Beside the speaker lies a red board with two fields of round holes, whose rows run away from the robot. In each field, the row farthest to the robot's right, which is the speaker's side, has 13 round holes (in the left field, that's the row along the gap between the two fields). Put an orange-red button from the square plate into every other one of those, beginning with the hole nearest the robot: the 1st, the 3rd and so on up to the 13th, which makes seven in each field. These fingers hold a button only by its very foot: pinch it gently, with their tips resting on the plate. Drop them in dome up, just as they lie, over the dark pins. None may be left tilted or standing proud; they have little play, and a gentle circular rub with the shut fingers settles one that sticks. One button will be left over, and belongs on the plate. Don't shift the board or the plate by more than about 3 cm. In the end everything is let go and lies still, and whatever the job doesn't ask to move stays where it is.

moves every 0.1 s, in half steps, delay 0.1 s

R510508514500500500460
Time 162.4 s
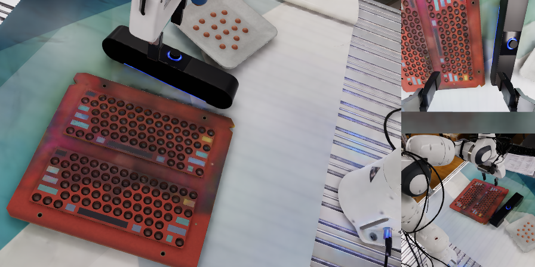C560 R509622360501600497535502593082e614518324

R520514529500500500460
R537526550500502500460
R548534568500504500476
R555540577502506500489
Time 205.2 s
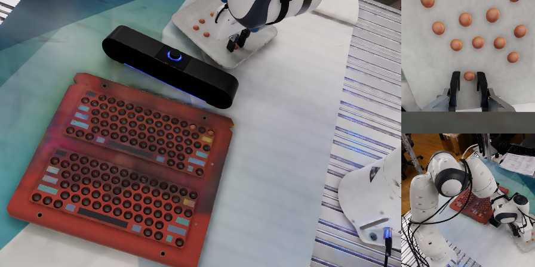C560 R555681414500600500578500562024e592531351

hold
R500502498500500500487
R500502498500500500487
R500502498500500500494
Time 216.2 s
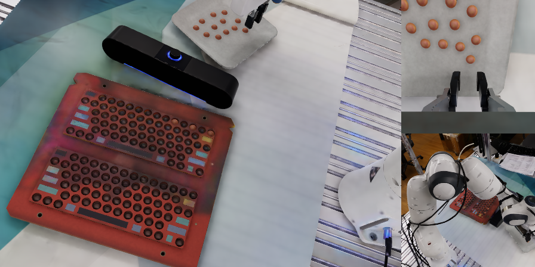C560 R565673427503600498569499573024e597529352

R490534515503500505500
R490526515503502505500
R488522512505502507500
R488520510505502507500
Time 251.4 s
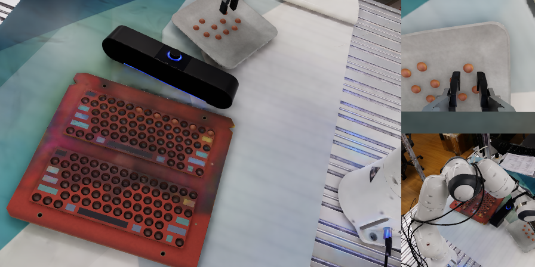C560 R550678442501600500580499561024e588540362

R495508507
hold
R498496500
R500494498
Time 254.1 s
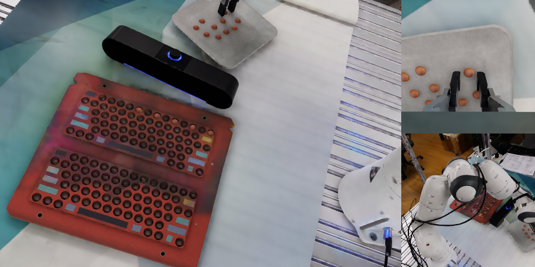C560 R550680442500600500579500561024e588541363

R497514508
R496514510
R496514510
R496514510
R497512508
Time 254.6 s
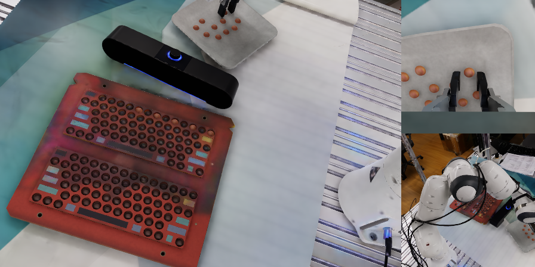C560 R550681442500600500579500561024e588541363

R497510508
R497506508
R497506508
R497506506
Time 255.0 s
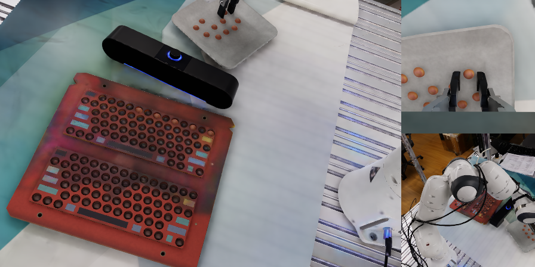C560 R550681443500600500579500561024e587542363

R497506504
R500506502
R500506500
R500506500
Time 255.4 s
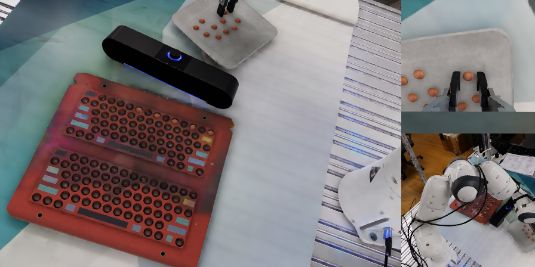C560 R549681443500600501579500561024e587542364

R500506498
R500504498498500498487
R502502498498500498487
R501502496498500498493
R501502494
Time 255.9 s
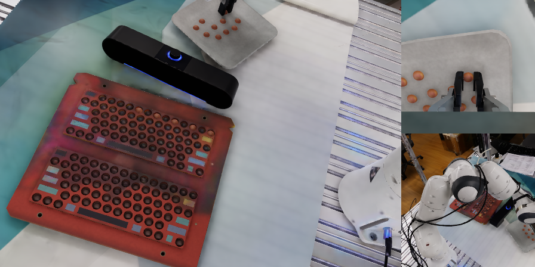C560 R549681444500600501579500561014e587542364

R501502494
R501502494
R501502494498500498506
R501502494
R501502494
R501502494
R501490494
R501476494
R498448490
R495418483
R487396470496504497500
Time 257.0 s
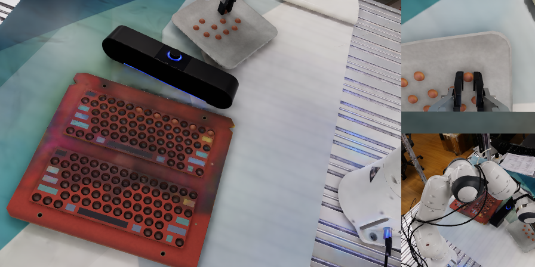C560 R548680444499600501579500561014e588541363

R485382455496508497500
R479386438499512496500
R477400424499514494500
R476422407499514494500
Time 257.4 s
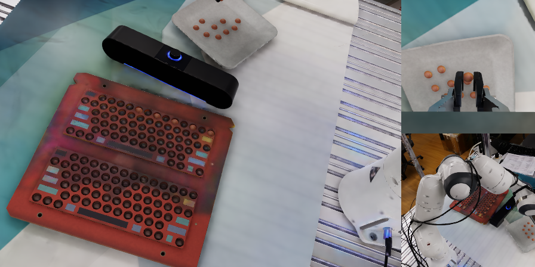C560 R542666440497600501581502559014e590535357

R475438399497514493500
R474454395497516493500
R475464397499516494500
R475470397499516494500
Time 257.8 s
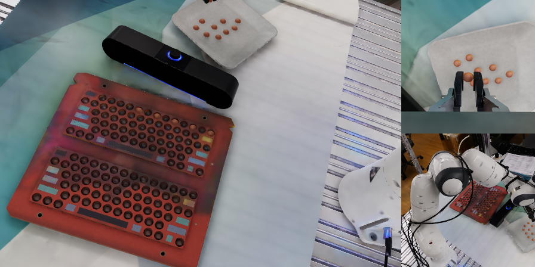C560 R533662428498600500584502554014e591531350

R475474399499516494500
R473476401501516494500
R471476402501516496500
R468476404501516496500
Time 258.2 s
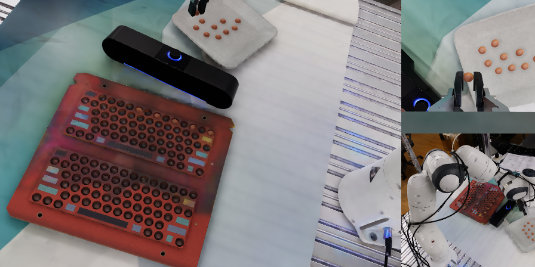C560 R525661415499600499588501548014e590530345

R468476406503516496500
R470476406503516496500
R470478408503516496500
R470478408503516496500
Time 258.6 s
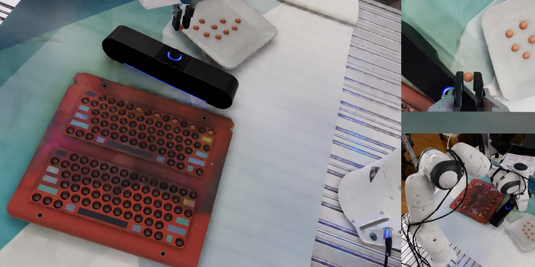C560 R517661403499600499591501542014e589529341

R469478410503516496500
R469478410503516496500
R469478412505516497500
R469478414505516497500
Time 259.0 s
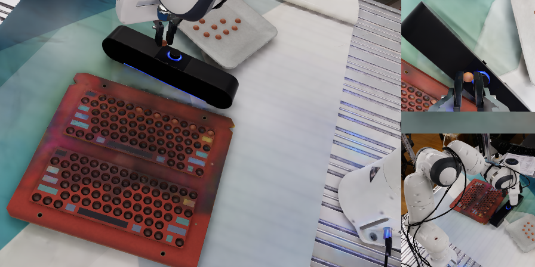C560 R508661390499600498593501537014e587529337

R466478416505516497500
R464482418504516499500
R462486421504516499500
R461498425504514499500
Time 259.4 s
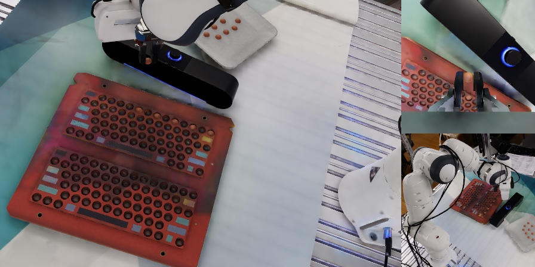C560 R501661376499600498595501531014e585529334

R460510431505512497500
R463530442505508497500
R467544452505506497500
R477540468505506497500
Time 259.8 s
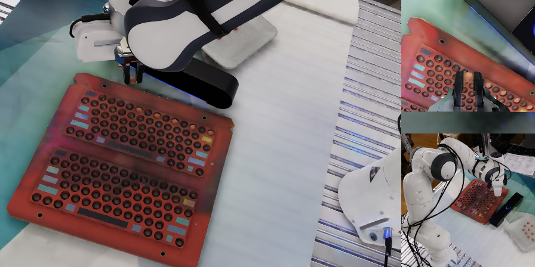C560 R495665366499600498596501528014e581531331

R485540481505506497500
R489534492504506499500
R493528495504506499500
R495522495504506499500
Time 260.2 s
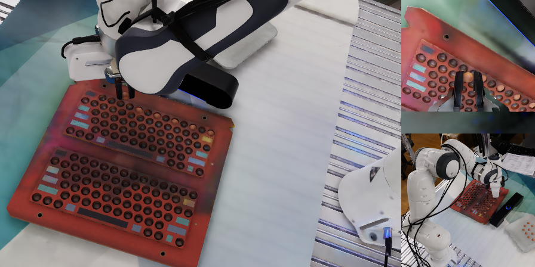C560 R493672363500600499596500528014e576535331

R495516493
R495510493
R497502493
R499498496
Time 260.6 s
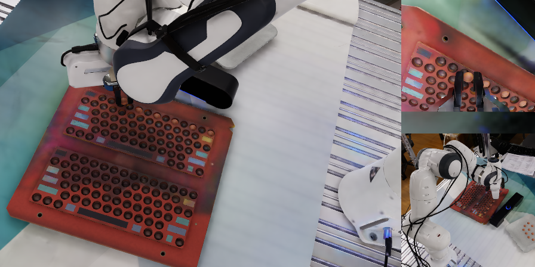C560 R492676363500600499596500527014e574537331

R499496496
R494498497
R490498498
R490498498
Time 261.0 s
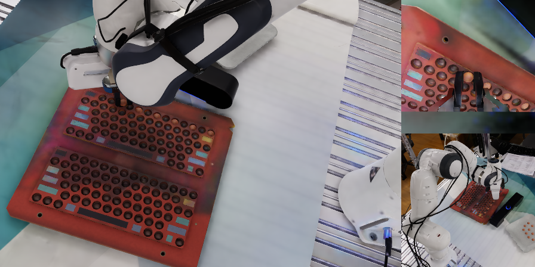C560 R492677363500600500596500527014e573538331

R492494497
R496492497
R499492496
R501492496
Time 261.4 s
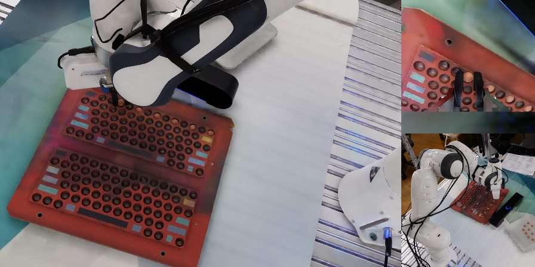C560 R491678363500600500596500527014e572538331

R501492496
R501492496
R503492496
R504492499
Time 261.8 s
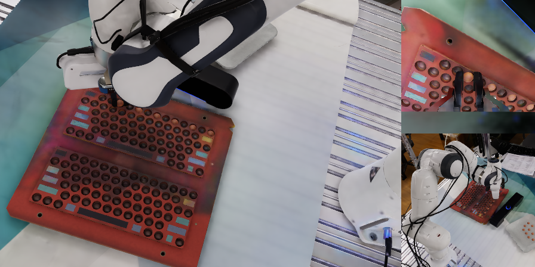C560 R490678362500600500597500525014e572538331

R506492503
R505494505
R506494503
R506494501
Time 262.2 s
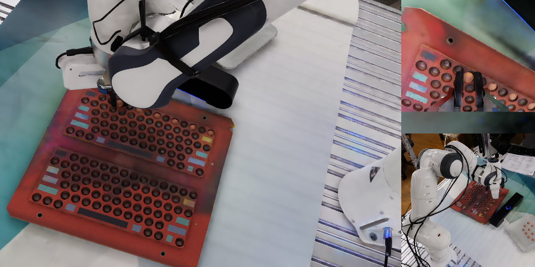C560 R490678363500600500597500525014e572538331

R506494499
R506496499
R506496499
R506498499
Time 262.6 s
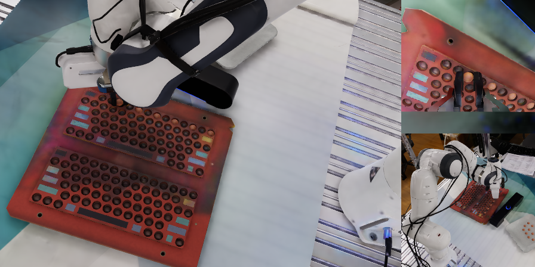C560 R490677363500600500597500525014e572538331

R506500499
R504500499
R504502501
hold
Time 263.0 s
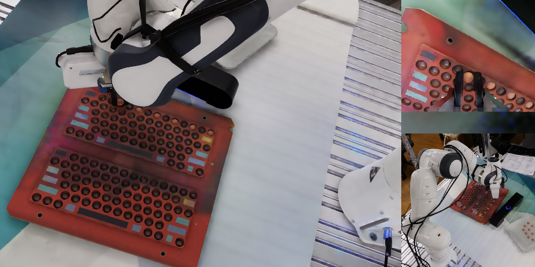C560 R491677363501600500597499525014e572538331

hold
hold
hold
hold
hold
R498500500
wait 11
R498500500500500502514
R500500500500500502509
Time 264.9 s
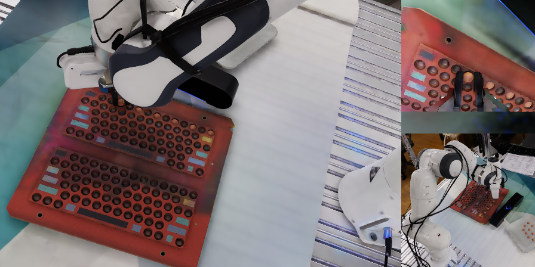C560 R491677363501600500597499525020e573538331

R500480502
R502460502500498502500
R510434512500492500500
R523416520498486500500
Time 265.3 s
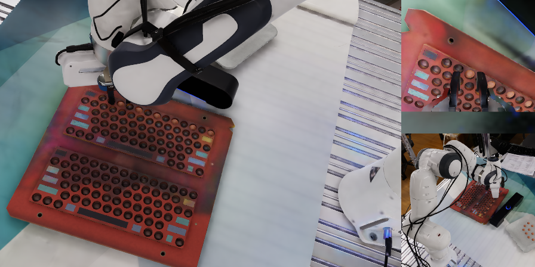C560 R490674363499600501597501526024e575536331

R543414533498474498500
R558420545497464495500
R572438558497456495500
R577456563497452495500
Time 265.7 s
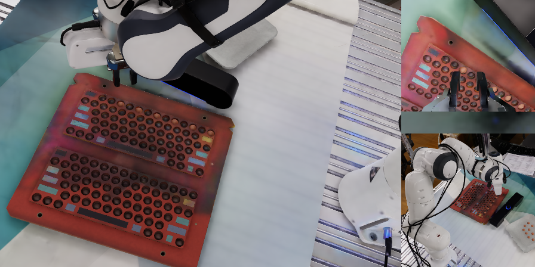C560 R494662369499600501592501539024e582531332

R581474565499450496500
R583486565499448496500
R581492563498446498500
R577496565498446498500
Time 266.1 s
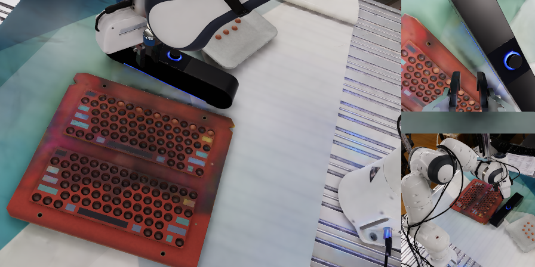C560 R506659380500600501580499560024e589527334

R575496566498446500500
R570496568500446502500
R570496570500446502500
R568494569500448502500
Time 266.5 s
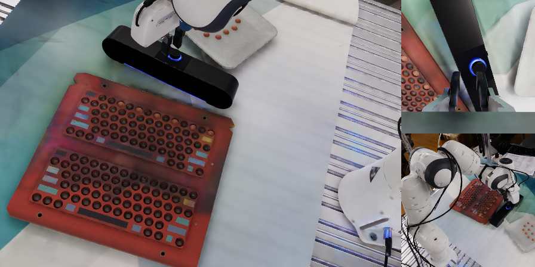C560 R517659390501600500562499578024e594525337

R568494571500448502500
R566494571500446502500
R566496573500446502500
R566496573502446502500
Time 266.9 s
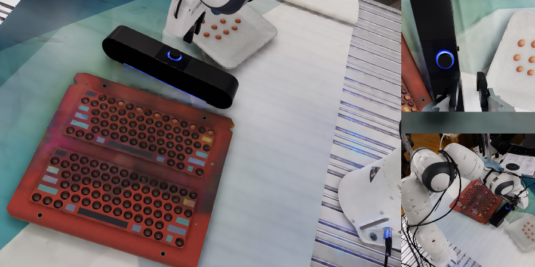C560 R527659400502600499540500591024e597525340

R566496573501448504500
R566496573501448504500
R566502571499448504500
R564508571499448504500
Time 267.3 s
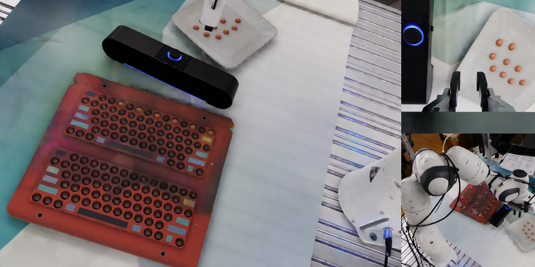C560 R538659411502600500516500599024e600525343

R560524568499454504500
R555540565499460504500
R542562557499470504500
R529574547499480504500
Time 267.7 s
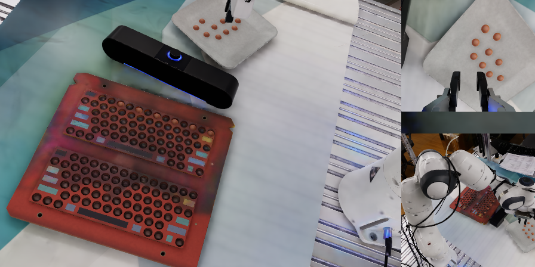C560 R548662420501600500496500600024e601526346

R515568537499488504500
R502564527499492504500
R493556521499494504500
R489548519
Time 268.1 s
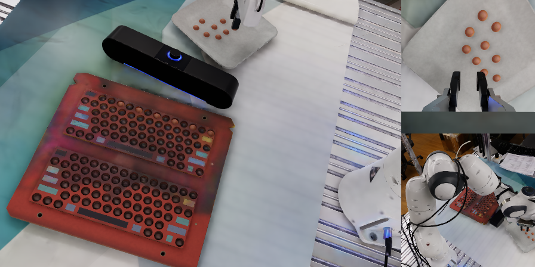C560 R552671423502600500491500600024e598529351

R487542520
R487536520
R486532522
R486524522
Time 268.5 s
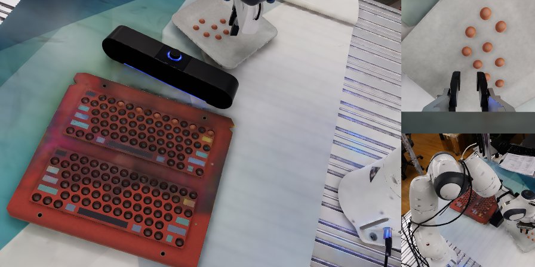C560 R553675423502600500490500600024e595531354

R487522520
R485520520
R482520524
R480520527
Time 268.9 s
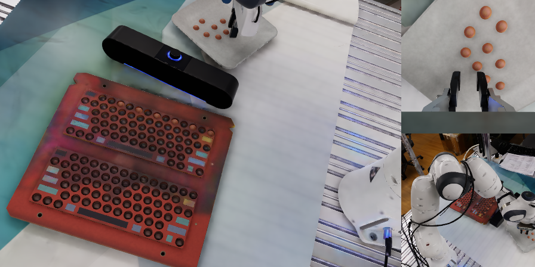C560 R553677423502600500490500600024e594532355

R480518527
R482516526
R484514522
R485512520
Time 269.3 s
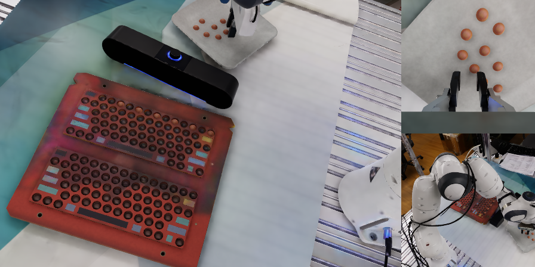C560 R552678424502600500490500600024e594533356

R485512518
R487510516
R492508511
R497506506
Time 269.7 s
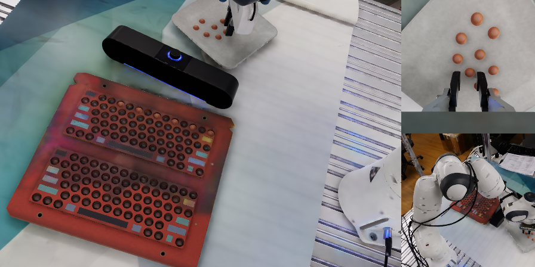C560 R550679426500600500490500599024e593534357

hold
hold
R500496498
R500496498
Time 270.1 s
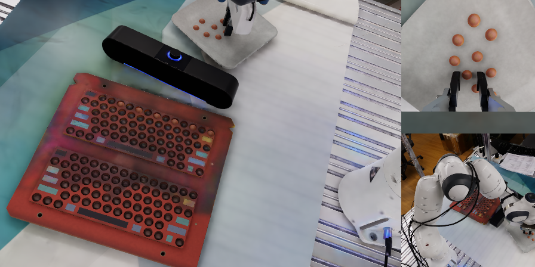C560 R550680427500600500490500599024e592535358

R500496498
R500496498
R501496496
R501496496
R501496496
R502496498
R502496498
R502496498
R502496498
R503498496
R503498496
R503500496
R503500496
R503500496
R503504496
R503506496
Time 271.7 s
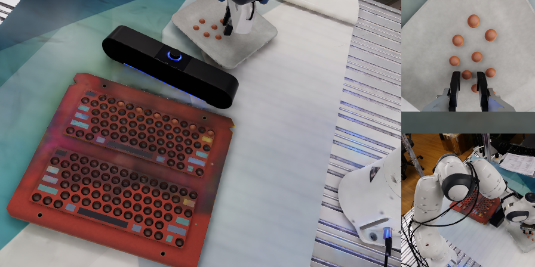C560 R550680426500600500490500599024e592535358

R503508496
R500510498
R500512500
R498514502
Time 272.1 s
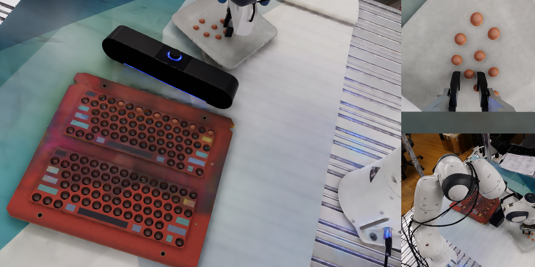C560 R551680426500600499490501599024e592535358

R498514502
R497512504
R495512505
R495510505
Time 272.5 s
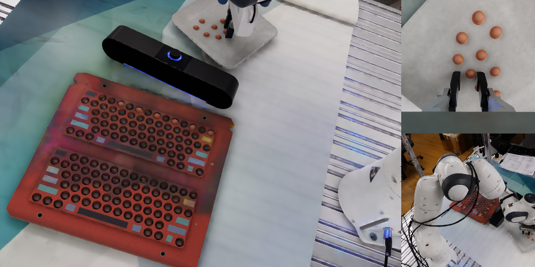C560 R551680425500600499490501599024e592535358

R495510505
R495510505
R495512505
R497510504
R497508504
R497504504
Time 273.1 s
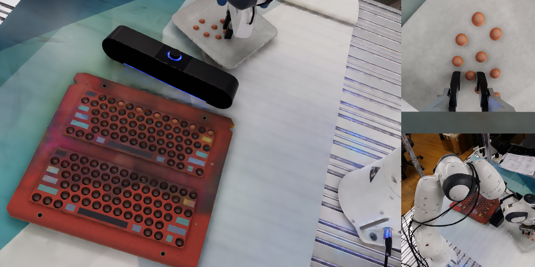C560 R550681425500600500490500599023e592535358

R499504504
R499504504
R499504504
R499504504
R500504502500500500487
R500502498500500500487
R501502494500500498494
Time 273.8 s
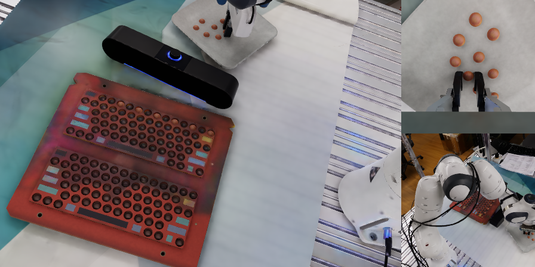C560 R550681426499600500490500600014e592535358

R501502492
R501502492
R501502492
R501502492498500498506
R501502492
R501502492
R501502492
R501488492
R501472492
R496444487498504498500
R494414485498510498500
R485392477500520498500
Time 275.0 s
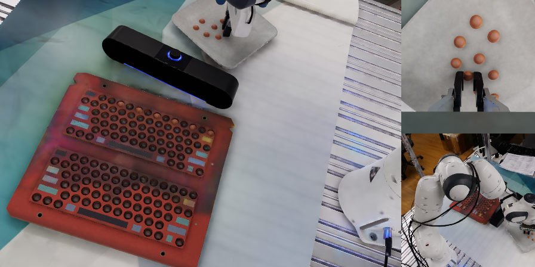C560 R549680425500600500491500600014e593534356

R478378470500530498500
R471386455500538498500
R464398444498544498500
R460422433498548498500
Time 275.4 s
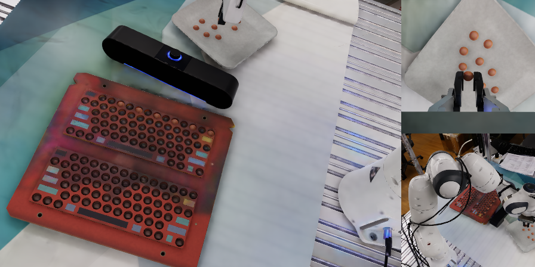C560 R542666422499600500508500600014e595529350

R456438428498550498500
R455456426499550496500
R455466426501550496500
R454472428501550496500
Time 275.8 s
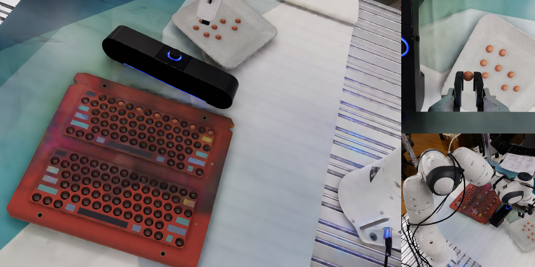C560 R531661412498600500532501595014e595527344

R454476430501550496500
R452476432501550496500
R449476435501550496500
R447476437501550496500
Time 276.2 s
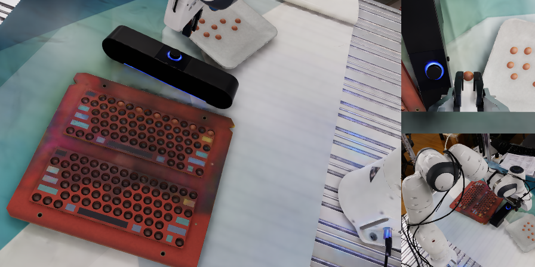C560 R521661401498600500555501584014e593527340

R442476440501550496500
R440478442499550496500
R438480444499552496500
R436484444499552494500
